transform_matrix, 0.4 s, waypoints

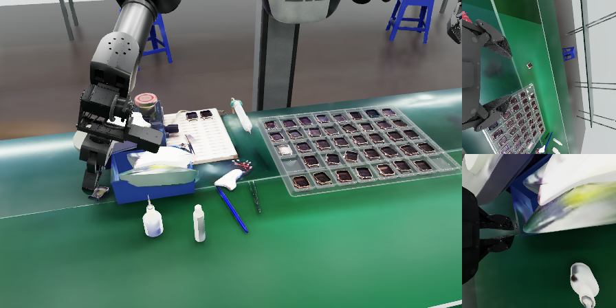R 423 -662 43, -9 -32 -94, 97 -24 -1, 11. L 267 459 247, 76 -28 -59, -36 -93 -2, 92. Camera 1150 -482 650, -78 18 -60, 22 98 0
right matrix: 0.219 0.971 -0.092 0.423 0.916 -0.238 -0.324 -0.662 -0.337 -0.014 -0.941 0.043; gripper: 0.011
left matrix: 0.546 -0.362 0.756 0.267 -0.233 -0.932 -0.278 0.459 0.805 -0.024 -0.593 0.247; gripper: 0.092

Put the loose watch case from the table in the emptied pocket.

right matrix: 0.220 0.971 -0.092 0.411 0.916 -0.238 -0.323 -0.660 -0.336 -0.013 -0.942 0.015; gripper: 0.012
